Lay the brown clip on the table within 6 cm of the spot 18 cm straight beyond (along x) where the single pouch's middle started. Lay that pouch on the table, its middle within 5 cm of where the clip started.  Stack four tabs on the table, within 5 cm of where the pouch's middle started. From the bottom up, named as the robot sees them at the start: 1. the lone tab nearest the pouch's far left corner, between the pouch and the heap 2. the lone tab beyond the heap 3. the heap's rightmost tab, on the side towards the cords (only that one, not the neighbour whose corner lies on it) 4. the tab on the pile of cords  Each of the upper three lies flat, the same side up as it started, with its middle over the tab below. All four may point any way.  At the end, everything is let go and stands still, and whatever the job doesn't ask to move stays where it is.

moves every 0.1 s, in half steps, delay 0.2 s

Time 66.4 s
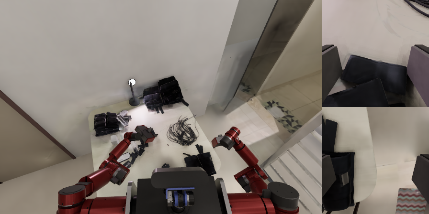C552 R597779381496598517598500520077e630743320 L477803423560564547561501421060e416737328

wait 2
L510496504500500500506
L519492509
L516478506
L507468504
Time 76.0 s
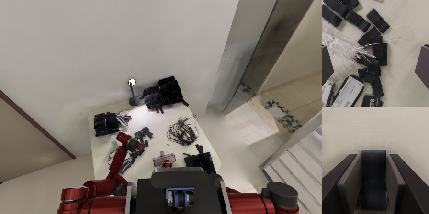C552 R493805369487586548597500526023e564735308 L450777384519594529583500444078e422751312

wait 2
R500490500500500500506
R500482500
R501480501
R501480501e509492522
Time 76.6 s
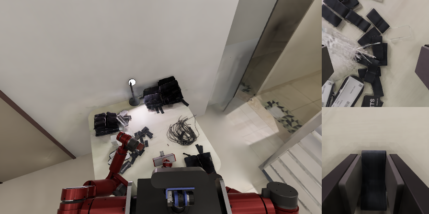C552 R493803369487587548597500526022e564735309 L450777384519594529583500444078e422751312

R500488500e507492520
R502496507
hold
hold
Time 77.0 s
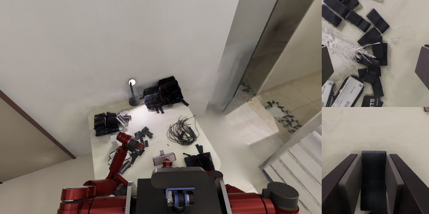C552 R493800369487586548597500526022e566735312 L450777384519594529583500444078e422751312

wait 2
R501500496500494500500
R502500491500490500500
R508502485500480500500
R509500478500468500500
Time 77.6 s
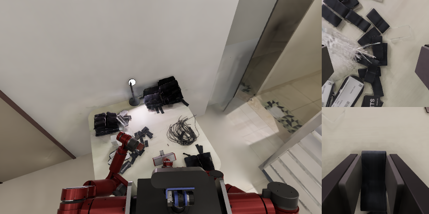C552 R493800369485586548596500529022e568735312 L450777384519594529583500444078e422751312

R514502472499458499500
R516502468499450499500
R517502470500450500500
R517502470500452500500
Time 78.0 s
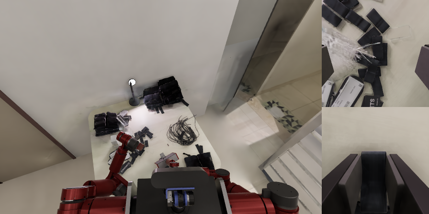C552 R494799363472587542583500555022e579740316 L450777384519594529583500444078e422751312

R517506470500468500500
R519506471501484499500
R513512477501494499500
R507516487
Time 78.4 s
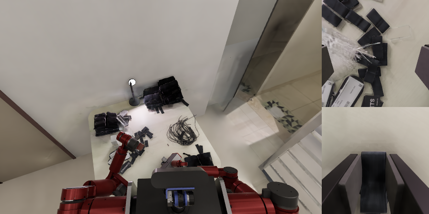C552 R497800355461586532563500577022e590743319 L450777384519594529583500444078e422751312

R503510494499500501514
R501502499499500501512
hold
hold
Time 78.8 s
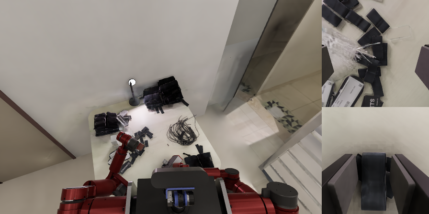C552 R498802353460586531562500578033e592745318 L450777384519594529583500444078e422751312

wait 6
R500490500
R500480500
R506464517501498501500
R513450531503498503500
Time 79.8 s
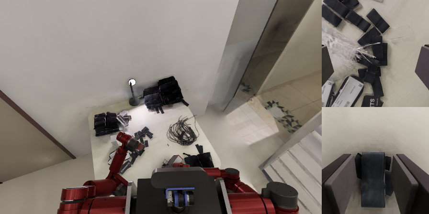C552 R498800353461586531562500578034e593745319 L450777384519594529583500444078e422751312

R534466564508498510510
R548486590512496516510
R561498602513498515511
R564502605512496514509
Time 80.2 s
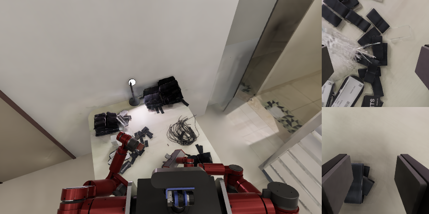C552 R504792365453581534560501580044e602743323 L450777384519594529583500444078e422751312

R564502608511496515510
R564500608511498515508
R564500608512498514510
R563498606513498515508e545450536
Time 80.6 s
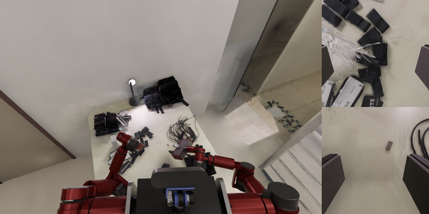C552 R514792385443572538556501583060e615740326 L450777384519594529583500444078e422751312

R561502602512498514510e540412563
R566506606512496511509
R556512590510498504500
R555516583508502497500
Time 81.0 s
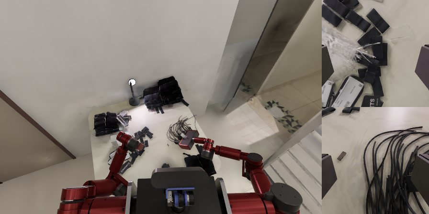C552 R525793405432560541554503584076e622728335 L450777384519594529583500444078e422751312

R526518546
R516526521
R508512510
hold
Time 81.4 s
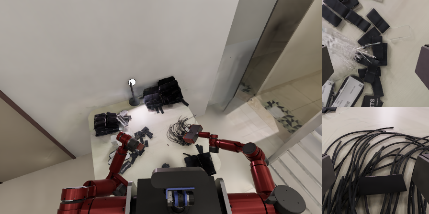C552 R533796418432558544554500584078e617717342 L450777384519594529583500444078e422751312

hold
hold
R499504501497498497500
R500506503497496494500
R497514506495494487500
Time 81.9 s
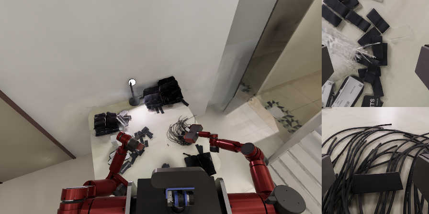C552 R534797419432559543554500584078e614717343 L450777384519594529583500444078e422751312

R496520507489492482500
R496522504495494487500
R496520504
R499518499
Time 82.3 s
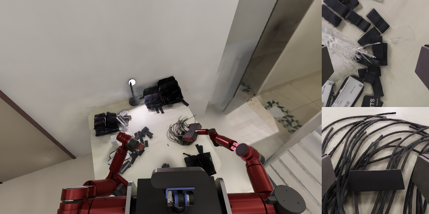C552 R534800420436567537550500587078e608719342 L450777384519594529583500444078e422751312

R499512499e485528484
R499506499e490522488
R499504499
hold
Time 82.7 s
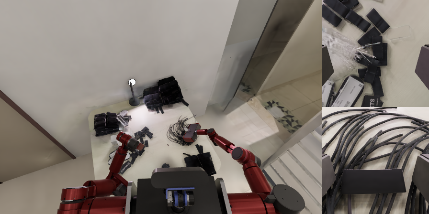C552 R533803421436568537549499587078e604723340 L450777384519594529583500444078e422751312

hold
hold
hold
hold
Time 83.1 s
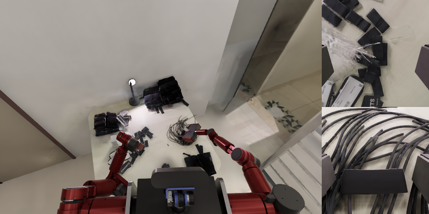C552 R533803421436568537549499587078e603724339 L450777384519594529583500444078e422751312

R500502500
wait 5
R500502500
hold
hold
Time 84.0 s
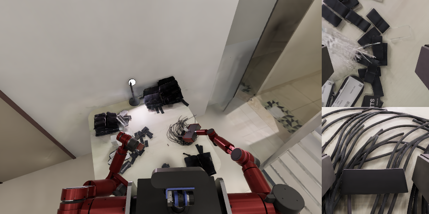C552 R533803421436568537549499587078e603725339 L450777384519594529583500444078e422751312

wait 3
R499500499
R499498499
R501498499499500499480
R501498501499500499480
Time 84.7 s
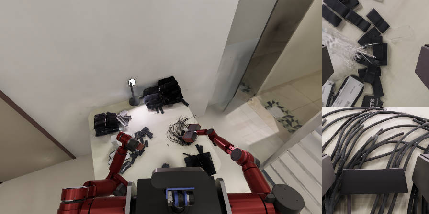C552 R533803420436568537549499587078e603725339 L450777384519594529583500444078e422751312

R502498504500500500494e494508495
hold
hold
hold
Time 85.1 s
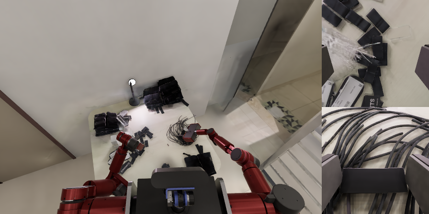C552 R533803421437568536549500587063e603725339 L450777384519594529583500444078e422751312

R500488500500500500506
R500478500
R503472503
R503474503
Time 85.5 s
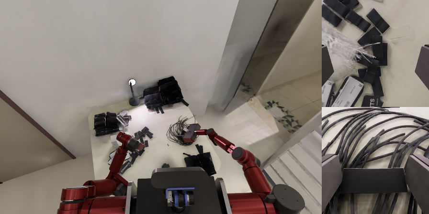C552 R533802420437568536549500587063e605723340 L450777384519594529583500444078e422751312

R503484503e511500500
R503496503e503512494
hold
hold
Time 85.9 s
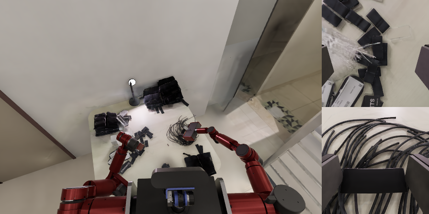C552 R533798420437568536549500587063e609719342 L450777384519594529583500444078e422751312

hold
R497500492
R491500483
R481498464
R472498445
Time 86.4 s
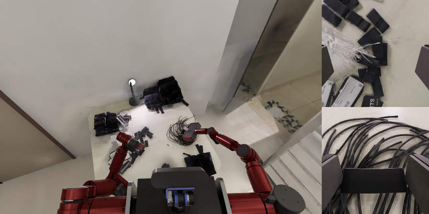C552 R532798419437568536549499587063e610719342 L450777384519594529583500444078e422751312

R464496427e538494500
R456498411499498501500e530494500
R453498406
R455500404
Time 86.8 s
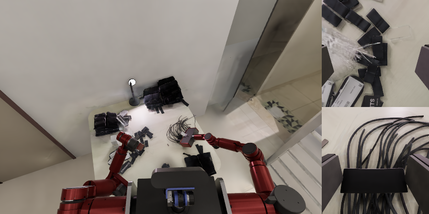C552 R525798405437568536549499587063e617717342 L450777384519594529583500444078e422751312

R453500403
R450500400
R447500398497496500500
R447500400
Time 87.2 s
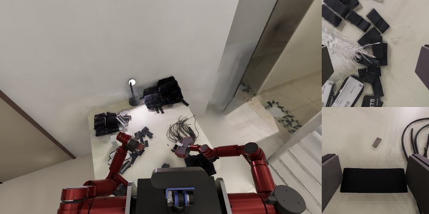C552 R515798385437568537549499587063e618717342 L450777384519594529583500444078e422751312

R449500402e479552475
R450500403e480566465
R458506415
R464508432
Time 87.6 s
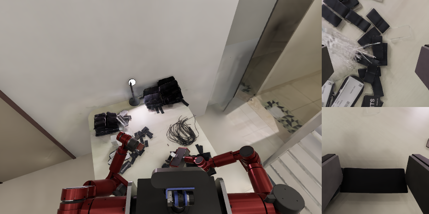C552 R505797364436568536548498588063e613723340 L450777384519594529583500444078e422751312

R477512460
R488514481e499538472
R497510494500500500514e506532476
R500506494499500501513
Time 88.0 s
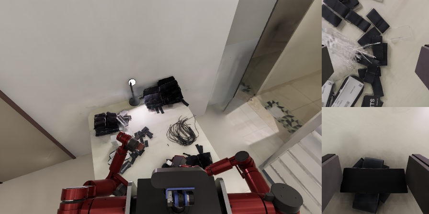C552 R498799353436568535547499588062e609730335 L450777384519594529583500444078e422751312

hold
hold
hold
hold
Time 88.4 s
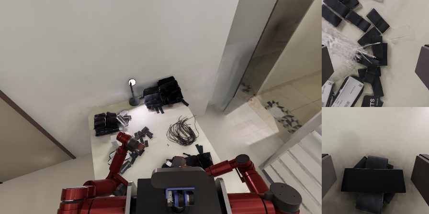C552 R498800352435568535547500588076e610733333 L450777384519594529583500444078e422751312

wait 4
R500488500
R501476501
R513450501
R523430499e531488507
R538430500e547500497
R549438494
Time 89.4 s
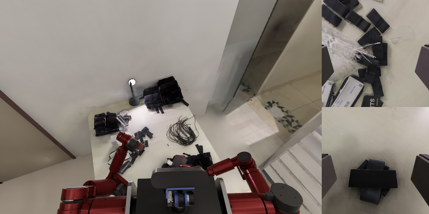C552 R500792352436568535547499588076e612730335 L450777384519594529583500444078e422751312

R540458498
R523476502e526516483
R510488501e512524481
R501500496
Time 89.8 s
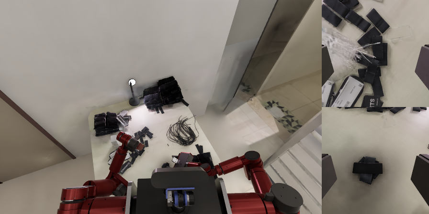C552 R508780351435568535547499588076e621728335 L450777384519594529583500444078e422751312

hold
hold
hold
hold
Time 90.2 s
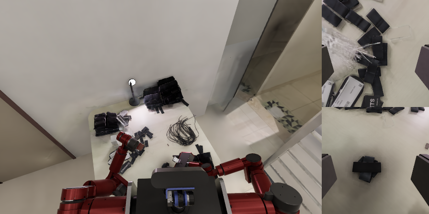C552 R509780351435568535547500588076e622731333 L450777384519594529583500444078e422751312

hold
hold
hold
hold
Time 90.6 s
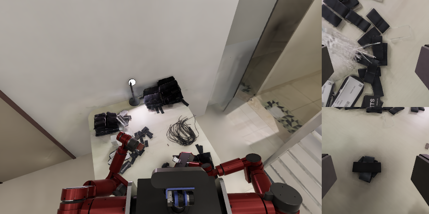C552 R509780351435568535547500588076e622731333 L450777384519594529583500444078e422751312

hold
hold
hold
hold
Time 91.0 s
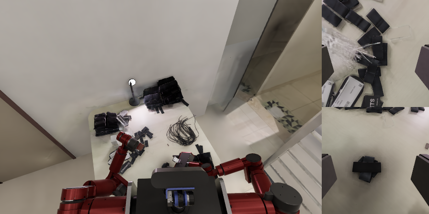C552 R509780351435568535547500588076e622731333 L450777384519594529583500444078e422751312

hold
hold
hold
hold
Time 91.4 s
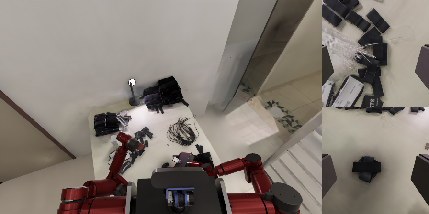C552 R509780351435568535547500588076e622731333 L450777384519594529583500444078e422751312

done
